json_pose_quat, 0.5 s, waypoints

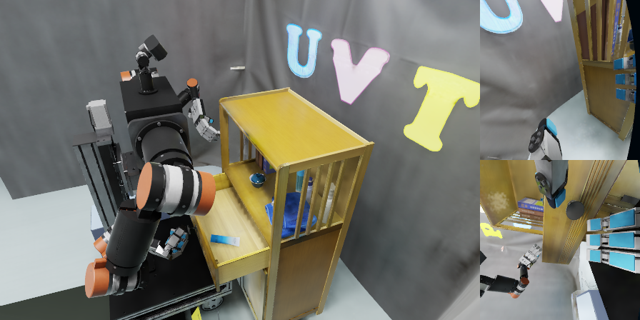R 22 -143 93, 74 62 27, 10 -49 86, 63, tips -100 -56 142, -115 -134 144, -87 -149 140, -61 -166 137. L 380 477 257, 93 0 -38, 0 -100 0, 144, tips -105 36 147, -157 205 127, -127 221 126, -94 234 127. Camera -69 -1056 1076, 31 76 -56, 93 -38 0
{"right": {"position": [0.022, -0.143, 0.093], "rotation": [0.163, 0.373, 0.476, 0.780], "gripper": 0.063, "thumb": [-0.100, -0.056, 0.142], "index": [-0.115, -0.134, 0.144], "middle": [-0.087, -0.149, 0.140], "ring": [-0.061, -0.166, 0.137]}, "left": {"position": [0.380, 0.477, 0.257], "rotation": [0.001, -0.830, 0.003, -0.557], "gripper": 0.144, "thumb": [-0.105, 0.036, 0.147], "index": [-0.157, 0.205, 0.127], "middle": [-0.127, 0.221, 0.126], "ring": [-0.094, 0.234, 0.127]}}

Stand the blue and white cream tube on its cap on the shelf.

{"right": {"position": [0.012, -0.143, 0.104], "gripper": 0.066, "index": [-0.115, -0.134, 0.143], "middle": [-0.087, -0.148, 0.140], "ring": [-0.060, -0.166, 0.137]}, "left": {"thumb": [-0.105, 0.035, 0.147], "ring": [-0.095, 0.235, 0.127]}}
